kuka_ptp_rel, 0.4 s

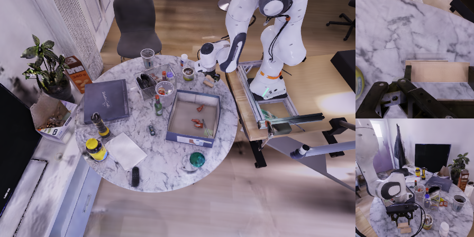R joints 20 16 -38 -160 -24 163 -37, 284 -150 78, -24 -24 -94, -69 73 -1, 75. Camera 639 800 1136, -7 -53 -85, -99 13 0

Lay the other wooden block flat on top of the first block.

PTP_REL {A1 -3.86, A2 4.10, A3 3.84, A4 1.74, A5 -1.96, A6 2.47, A7 2.69}
GRIP(34.5)
